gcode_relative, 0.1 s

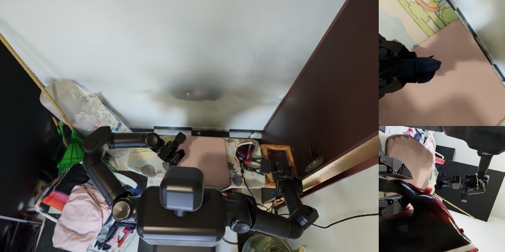R 309 -338 116, 15 99 -7, 96 -13 27, 28. L 336 61 81, 19 -15 -97, -60 -80 0, 23. Camera -135 -25 1252, 52 1 -86, 4 -100 1

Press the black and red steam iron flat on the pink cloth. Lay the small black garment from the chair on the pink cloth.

T1 G91 G1 X0.5 Y1.4 Z11.1 A0.4 B3.7 C0.1 S0.0
T2 G91 G1 X3.9 Y-23.2 Z-3.7 A-0.1 B0.1 C-1.8 S0.0
